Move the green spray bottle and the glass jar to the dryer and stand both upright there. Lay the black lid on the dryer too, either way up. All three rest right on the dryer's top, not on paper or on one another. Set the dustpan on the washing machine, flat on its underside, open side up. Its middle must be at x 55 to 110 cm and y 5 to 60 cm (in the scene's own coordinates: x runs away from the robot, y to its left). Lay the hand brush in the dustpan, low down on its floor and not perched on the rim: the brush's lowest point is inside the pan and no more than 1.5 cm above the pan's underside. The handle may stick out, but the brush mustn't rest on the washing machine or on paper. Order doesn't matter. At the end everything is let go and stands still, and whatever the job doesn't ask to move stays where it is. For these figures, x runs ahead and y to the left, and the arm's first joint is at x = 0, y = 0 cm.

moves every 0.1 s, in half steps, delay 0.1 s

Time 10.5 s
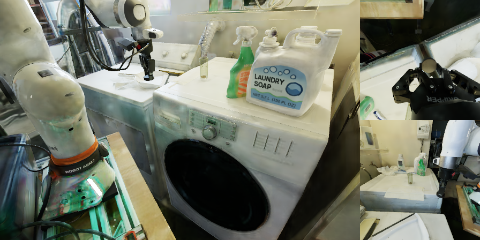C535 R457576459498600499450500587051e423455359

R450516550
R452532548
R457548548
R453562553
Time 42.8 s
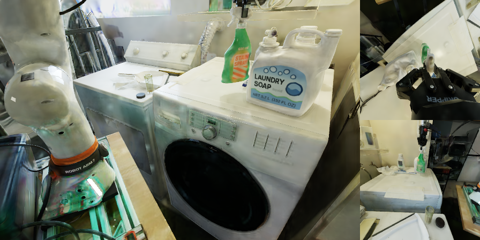C535 R553515428501600501472499596027e453463364

R401502519497518501490
R399506520497518501490
R393508524500520500490
R409508520500518500490
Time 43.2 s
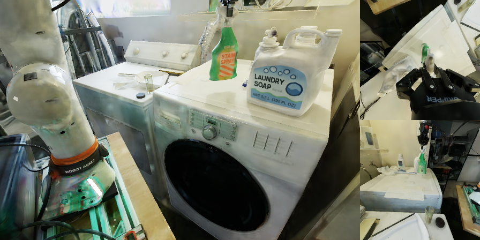C535 R542514433499600500479500598027e447460362

R409508522501518498490
R408508523501520498490
R402510529501520498490
R414510524501518498490
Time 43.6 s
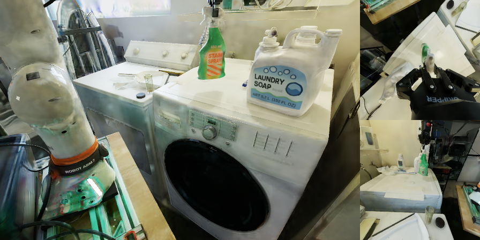C535 R530514438499600499486501599027e441458361

R412510525503518497490
R409510526503520497490
R402510529503520497490
R417510522503518499490
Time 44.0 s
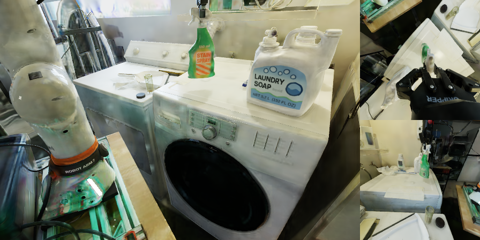C535 R519514443499600499493501600027e436457359

R414510525503518499490
R411510527503520499490
R403510530503522499490
R416510524503518499490
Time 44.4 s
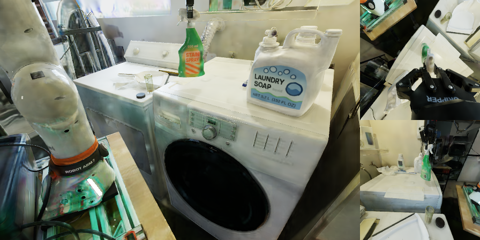C535 R509513448499600499500501600027e432456358

R414510525503518497490
R412510525503520497490
R404510528503522499490
R420510521503518499490
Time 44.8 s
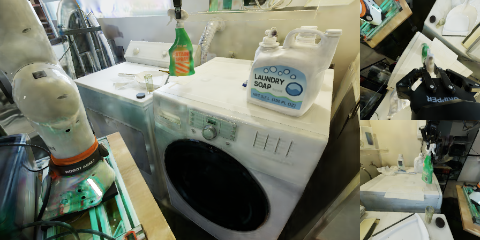C535 R497513454500600499508501600027e429455357

R417510522503518499490
R414512524503520499490
R406512529503522499490
R419512523503518499490
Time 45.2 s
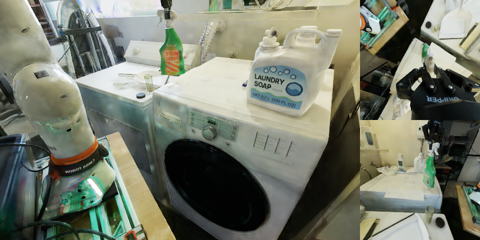C535 R487513459500600499515501599027e426455357

R416512524503518499490
R416510524503520499490
R408510530503522499490
R423510523503518499490
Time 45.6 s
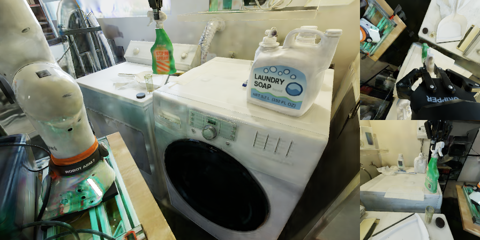C535 R475513464500600499522501598027e424455357

R419510523503518499490
R417510527503520499490
R410510530504522500490
R424508525504518500490
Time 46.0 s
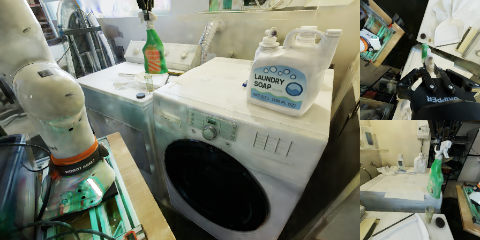C535 R465514469500600499528501596027e423455358

R421508528502518501490
R419508529502520501490
R409508537502522501490
R425508534502518501490
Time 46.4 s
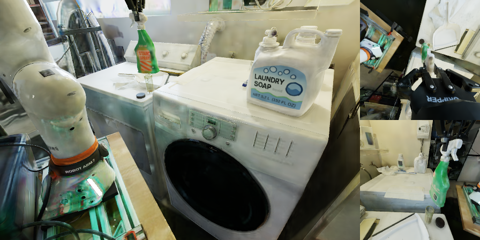C535 R453514473501600499535501594027e421455358

R424508538502518501490
R424508542502518501490
R416508548502520501490
R432508541502516501490
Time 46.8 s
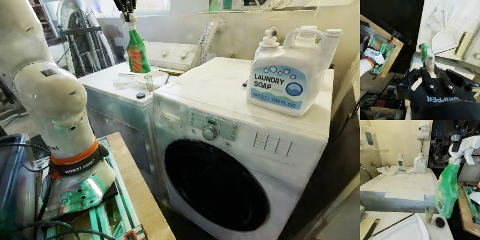C535 R442514477500600500542500591027e421455360

R432516541500516500490
R431526543501518498490
R423534546501520498490
R436530540501516498490
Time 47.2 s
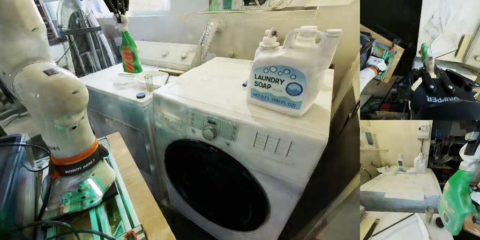C535 R432515482499600500548500588027e422456363

R442546536500514500490
R448560532500514500490
R448576532501514498490
R457566524501512498490
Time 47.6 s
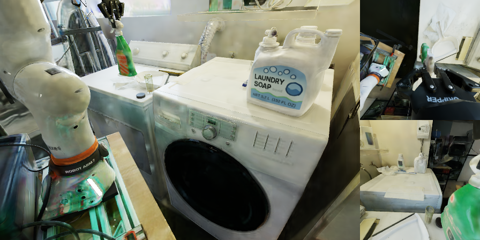C535 R423521487499600500553501585027e423457367

R465578515501510498490
R471584508501508498490
R477590504501508496490
R478584501501506496490
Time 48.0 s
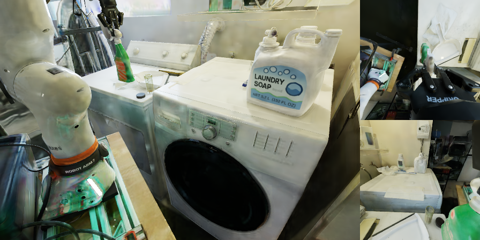C535 R419531491498600499556502583027e425458371

R482574497501506496490
R487562495501506496490
R489552494501504496490
R490546492501504496490
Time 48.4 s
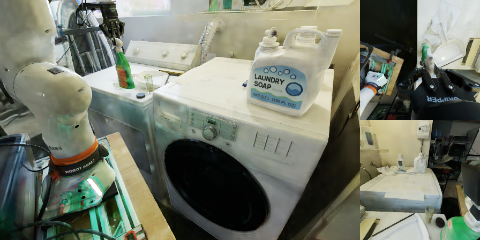C535 R417540491498600499557502582027e426459373

R490540492501504496490
R490536492502504494490
R490534492502504494490
R490532492
